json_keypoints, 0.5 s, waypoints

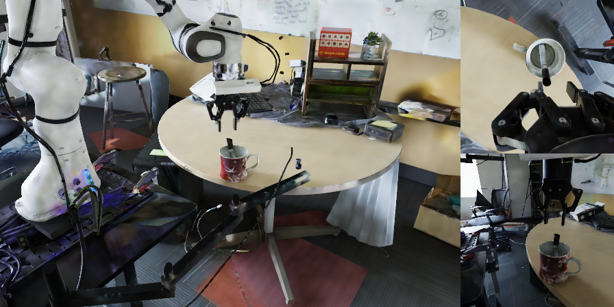R 422 -244 160, -2 0 -100, -76 65 1, 48. Camera -433 -858 656, 71 50 -49, 57 -82 0
{"arm": {"points": [424.2, -243.6, 280.0, 447.9, -266.1, 159.6, 396.2, -221.6, 160.4]}}

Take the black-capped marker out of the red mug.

{"arm": {"points": [427.9, -246.5, 222.6, 456.3, -265.4, 102.6, 399.1, -228.3, 102.6]}}
